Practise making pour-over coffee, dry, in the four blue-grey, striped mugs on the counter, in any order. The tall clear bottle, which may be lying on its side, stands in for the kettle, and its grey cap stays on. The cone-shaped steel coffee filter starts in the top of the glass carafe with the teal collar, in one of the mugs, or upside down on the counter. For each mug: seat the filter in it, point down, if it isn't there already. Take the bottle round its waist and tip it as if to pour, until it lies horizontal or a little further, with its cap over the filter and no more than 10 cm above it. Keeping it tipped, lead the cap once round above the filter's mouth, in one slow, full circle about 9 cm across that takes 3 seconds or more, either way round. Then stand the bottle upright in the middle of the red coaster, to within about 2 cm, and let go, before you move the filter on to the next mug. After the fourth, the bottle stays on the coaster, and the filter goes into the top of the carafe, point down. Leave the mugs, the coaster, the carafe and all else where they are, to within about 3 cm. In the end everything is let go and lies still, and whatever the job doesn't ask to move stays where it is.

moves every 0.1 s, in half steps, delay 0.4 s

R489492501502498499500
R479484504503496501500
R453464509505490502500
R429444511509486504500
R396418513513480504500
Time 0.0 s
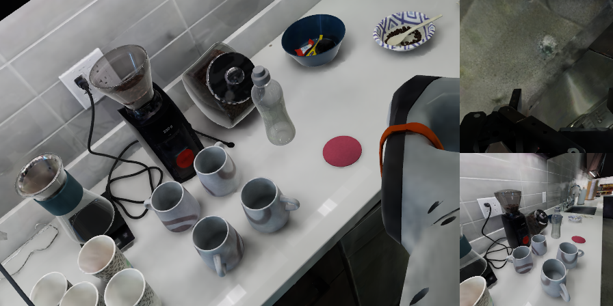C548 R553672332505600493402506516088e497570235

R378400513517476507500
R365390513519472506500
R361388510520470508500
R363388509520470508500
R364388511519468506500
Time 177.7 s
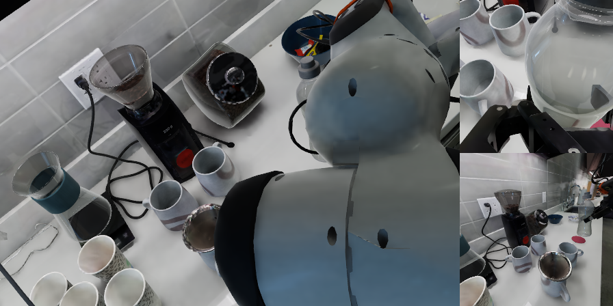C548 R488674399426561528546515587061e498577282

R507530523
R506514521
R506506520
R506506520
R505506518
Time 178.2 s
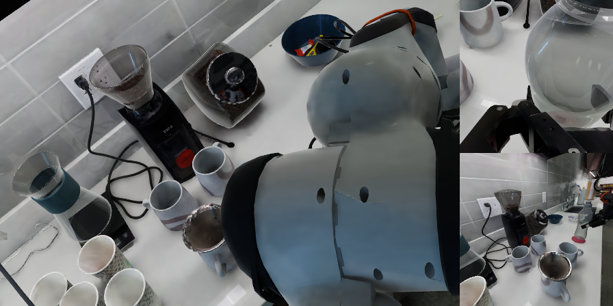C548 R493685405428556540550501587061e497581289

R505506513
R503506510
R500506504
hold
hold
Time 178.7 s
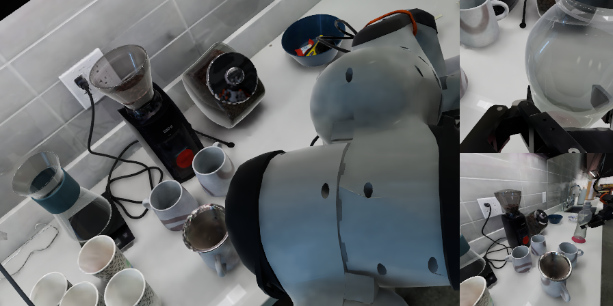C548 R493685407428556542550500587061e498581290

hold
hold
hold
hold
hold
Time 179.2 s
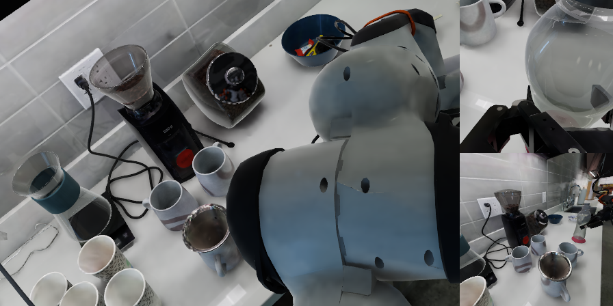C548 R493687408428556542550500587061e498582292

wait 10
R501502497
R501508497
R501516497
R501522497
R501528497
R501530497
R500532500
R500532500
R501526502
R501520502
R501516502
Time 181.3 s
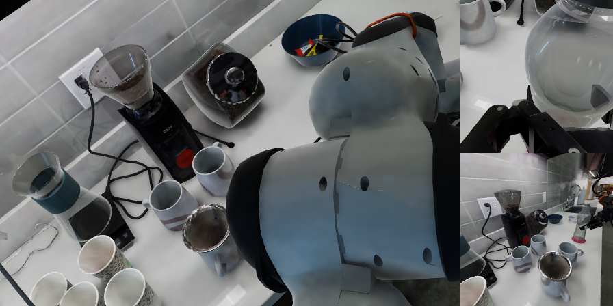C548 R493688408428556542550499586061e498582292

R501514502
R501512502
R499512503
R499510503
R501510502
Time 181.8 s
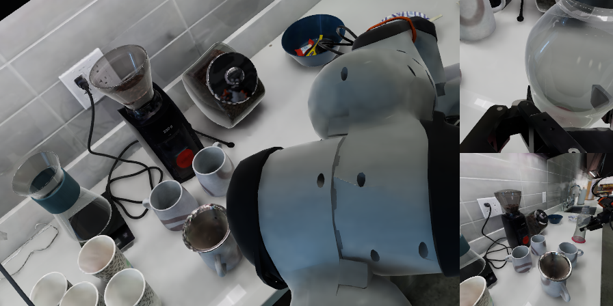C548 R493690408428556542550499586061e497583293

R501510502
R501510502
R501510502
R501510502
R501510502
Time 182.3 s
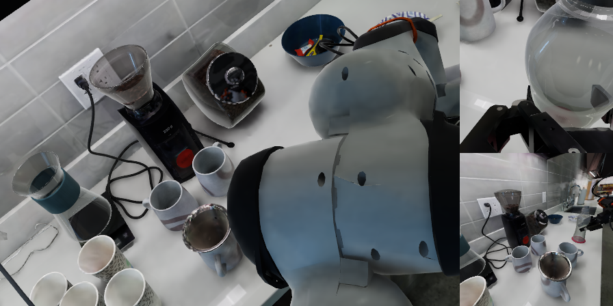C548 R493690408428555542550500586061e498583294

R501510502
R501510502499500498527
R501510502499500498527
R501510502499500498527
R501504502499500498519
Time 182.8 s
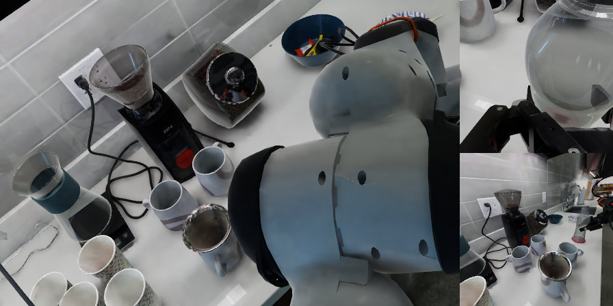C548 R493691408428555542550500587061e498584294

R502494504500500500510
R502486504
R501486502
R500488500
R500492496
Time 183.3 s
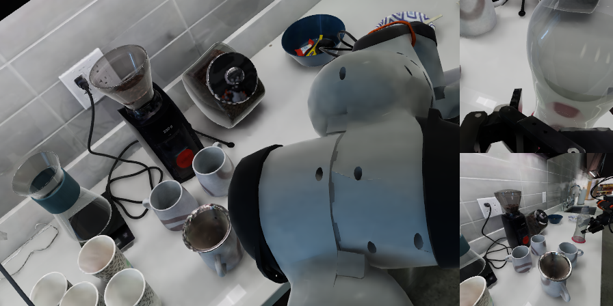C548 R493694407428556541550500587087e497585295

R500494496
R499494494
R497494495
R506488490
R512484485
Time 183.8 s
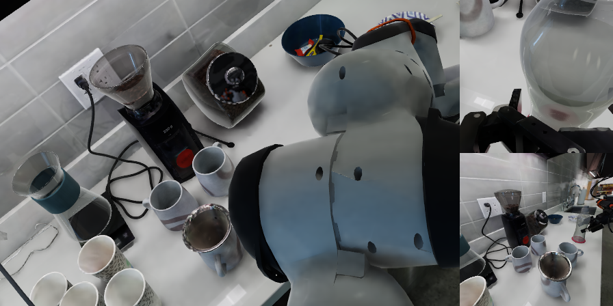C548 R494692409428556541550499587088e497585295

R533472472
R549462459
R561444444497496499500
R566430432499496498500
R550412418504490494500
R529398408509484491500
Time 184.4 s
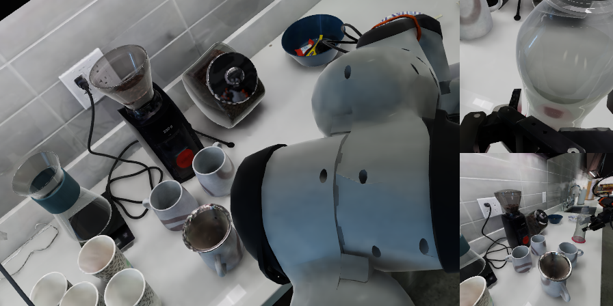C548 R496690408428556542550499586088e499583293

R498382395513474486500
R476370387518468482500
R458362380520464478500
R450358377522462477500
R443364376525460474500
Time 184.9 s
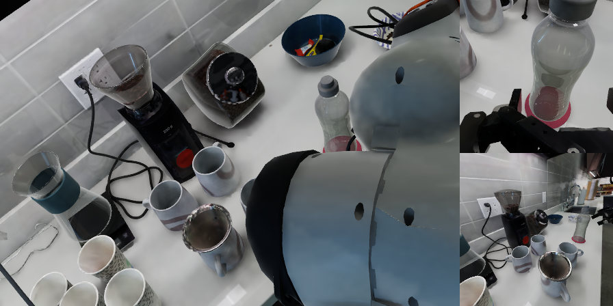C548 R508675398429558540545494589088e504577281

R440374378527460473500
R422398378531454468500
R410418378534448465500
R390454379535440459462
R379482382541434457462e502532373
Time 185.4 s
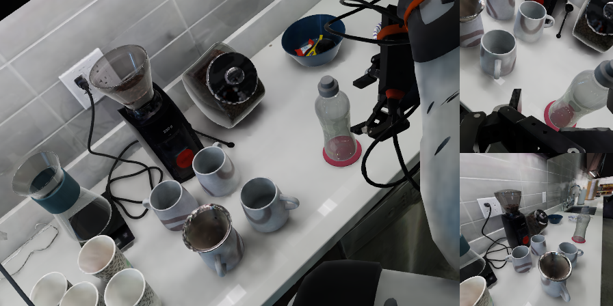C548 R503649378429564531520477595088e509570252

R374522398541434457466e500530399
R376552415541438457476
R385592442540444459486
R388616461537448463495
R390634473535450467500
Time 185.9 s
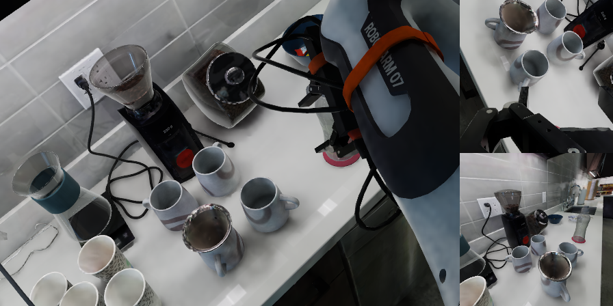C548 R484634357436574521479457588069e512573225

R390642482531450468500
R395642489528454472500
R397640497527458473500
R413626506520466478500
R423612512515474486500
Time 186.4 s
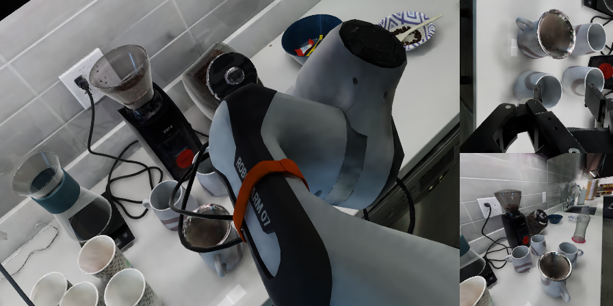C548 R460650347448583519442449563050e511575218

R446586517509482491500
R463564519506488495500
R477540516504492498500
R485520514504494500500
R489508513503494501500
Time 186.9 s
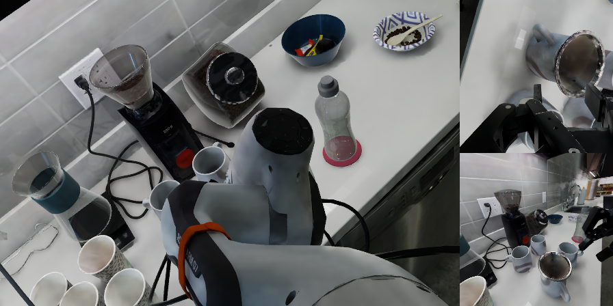C548 R443672345457588521423452543050e509572228

R489504510503496501500
R489504510
R489504510
R489504510
R493504508
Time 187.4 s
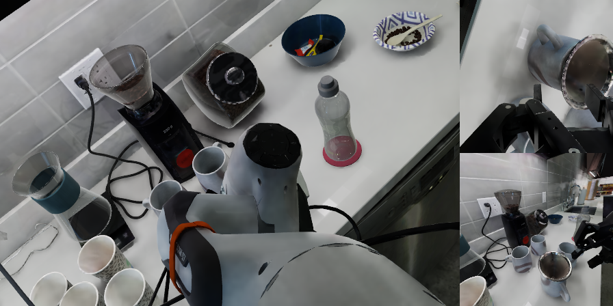C548 R441678346458588520421453541050e507570235

R496502506
R500502504
hold
hold
hold
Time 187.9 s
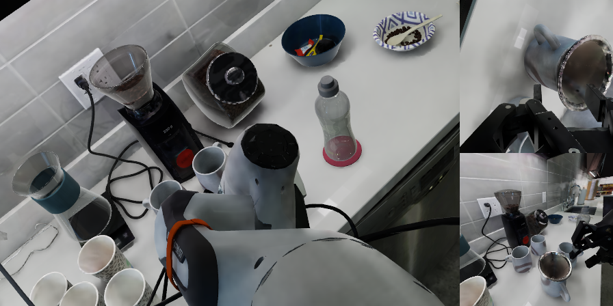C548 R440678347458588521421453539050e506570236

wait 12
R497502499
R495508498
R489516501502500499500
R484526504
R483538506502498495500
R480548510502498495500
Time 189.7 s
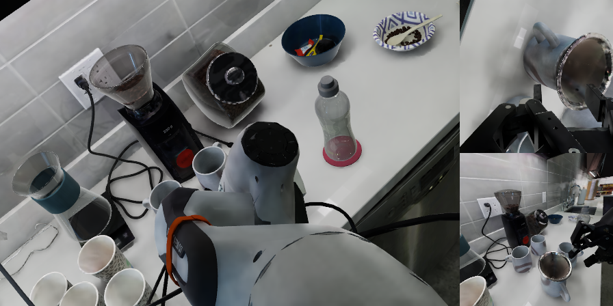C548 R439678347457588521421453539050e506570237

R481550512
R481550512
R484548513
R485544514
R486538516
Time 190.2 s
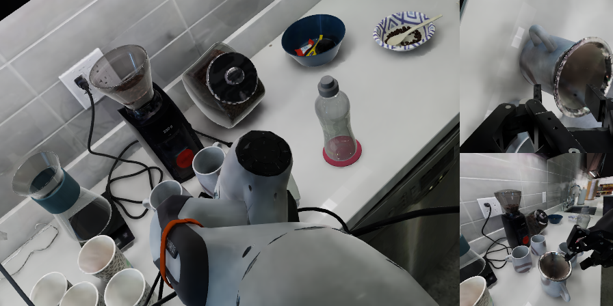C548 R436681348457588522421452538050e505569240

R487534518
R489528517
R490522516
R492516515
R496512513
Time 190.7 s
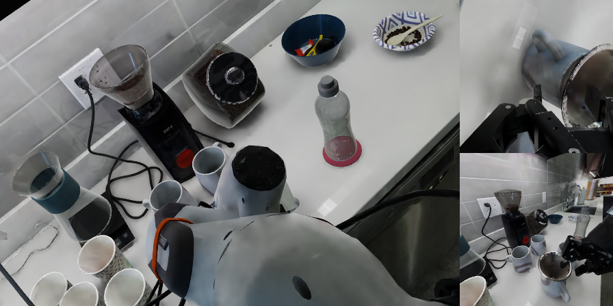C548 R434688348458588522421452538050e501569246

R497510513
R497508511
R497508511499500498460
R497508508499500498460
R498506505499500498460
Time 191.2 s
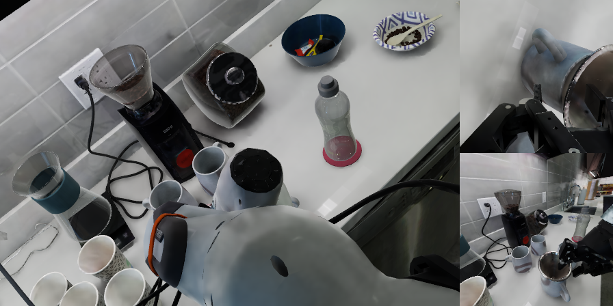C548 R433691349458588522421453538050e499569250

R499504503499500498463
R501500502500500500473
R500498500500500500483
R500498500500500500485
R500498500500500500485
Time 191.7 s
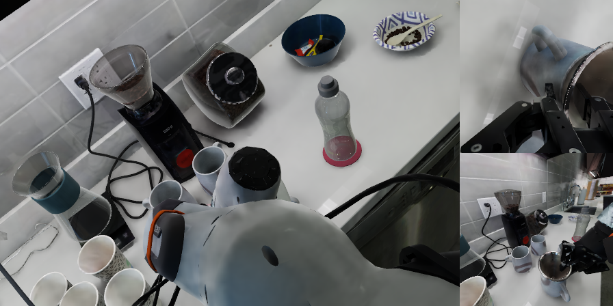C548 R432692350459588522420453538022e498569251

R500498500500500500485
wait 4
R500492500
R500486500
R501468497
R501450497
R504424494
R504402491
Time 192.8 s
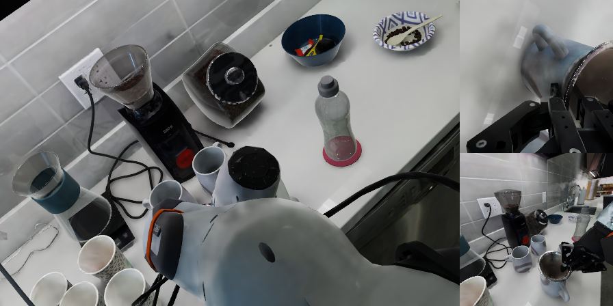C548 R432692350459589522420454538015e498569251

R507398487
R510402484
R511424483
R511446483
R512472485
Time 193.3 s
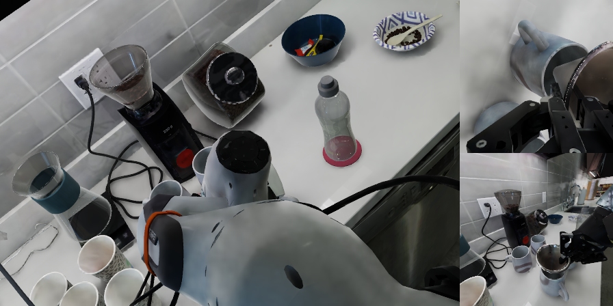C548 R431682352459588522420453537015e501569247

R511488487495502496490
R510498488495502496490
R508500489495502496490
R508500489496502497490
R509500491496502497490
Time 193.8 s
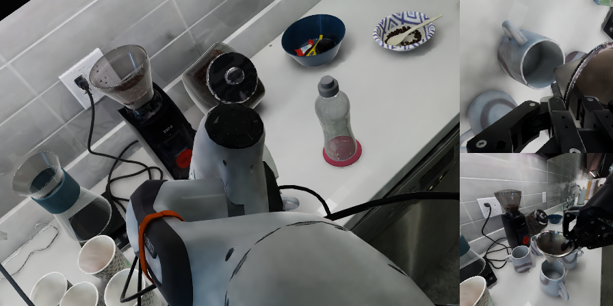C548 R431669351457587523420452536015e505570238

R509500491
R506498495
R504498495
hold
hold
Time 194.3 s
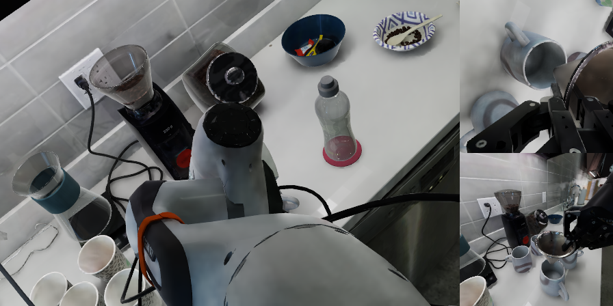C548 R432669351458588522420453537015e505570237

hold
hold
hold
hold
hold
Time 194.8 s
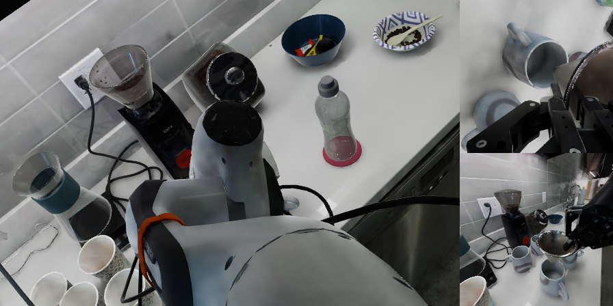C548 R432669350459588522420453538015e505570236

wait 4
R489492505
R480486510501500502490
R456468520503500505490
R433452532503500510490
R403434548505500513490
R379424558504500516490
R362420564503500519490
R354420570501500520490
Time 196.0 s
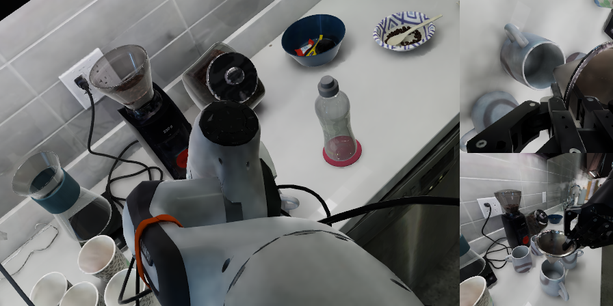C548 R431667351458588522420453537015e504570237

R351422574501502520490
R352424576501502520490
R363434570501502520490
R376442566500500518490
R402458555501500515490
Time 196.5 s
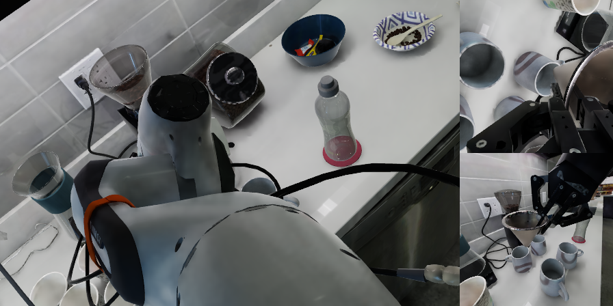C548 R412651358451583527424444534015e501569242

R421470547499502512490
R443484534498502510490
R458494524497502508490
R469500518498500505490
R473502514498500505490
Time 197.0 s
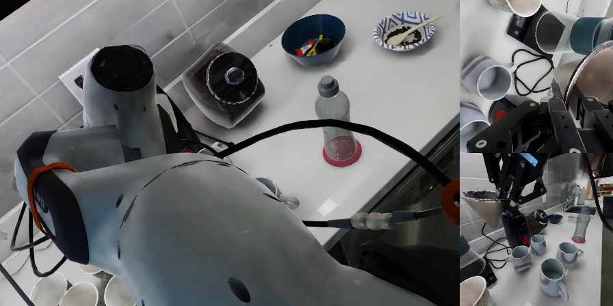C548 R393639367444578528429438532015e494569251

R475502513498500505490
R477502512498500505490
R480502510
R487502509
R493502508
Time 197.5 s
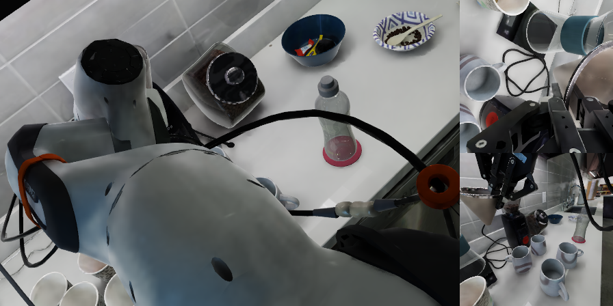C548 R390637369443577528430437533015e492569254

R500500504
hold
R504498500
R504498498
R503498496
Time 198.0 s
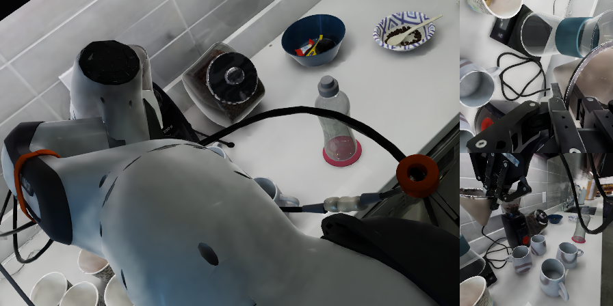C548 R387638370442576528432435534015e490570257

R502498495
R503500496
R503500496
R503500496
R503500496
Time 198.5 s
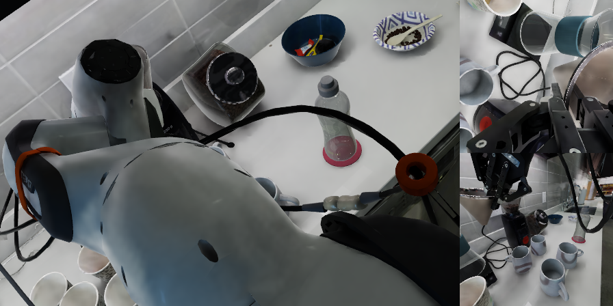C548 R387637371442576528431435533015e490570257

R503500496
R503500496
R503500496
R503500496
R503502496
R503502496
R503502496
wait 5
R487500502501500502490
R476498501502500504490
